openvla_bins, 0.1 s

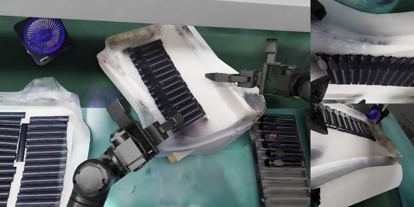R 193 -107 835, -83 -17 54, 56 -17 81, 92. L 46 71 745, 42 -16 89, 69 -58 -43, 92. Camera 822, 13 -35 -93

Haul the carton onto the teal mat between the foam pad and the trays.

128 129 127 128 127 128 255 128 129 127 127 129 127 255
